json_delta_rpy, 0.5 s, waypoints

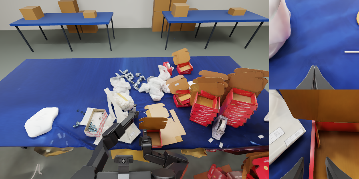R 367 -134 90, 70 3 -71, 4 -100 0, 34. L 680 -56 13, 66 -17 -73, -25 -97 0, 1. Camera -82 -64 1146, 70 1 -71, -1 -100 -2

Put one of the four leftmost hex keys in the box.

{"right": {"position": {"x": 0.0, "y": 0.0, "z": -0.1}}, "left": {"position": {"x": -19.7, "y": 2.3, "z": 73.4}, "rotation": {"roll": 0.1, "pitch": 0.4, "yaw": -0.2}, "grip": 0.00}}
